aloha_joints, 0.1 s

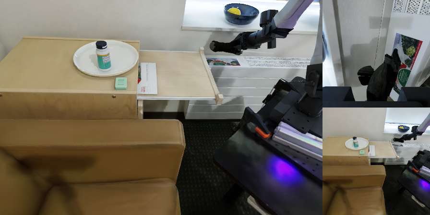R joints -42 130 59 30 -11 83, 421 -280 136, 68 -36 -64, -55 33 -77, 22. Camera 18 627 598, 48 -51 -72, -68 -73 7
[-0.735, 2.262, 1.036, 0.516, -0.191, 1.444, 0.29]

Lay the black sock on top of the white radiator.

[-0.738, 2.331, 1.066, 0.618, -0.196, 1.447, 0.21]
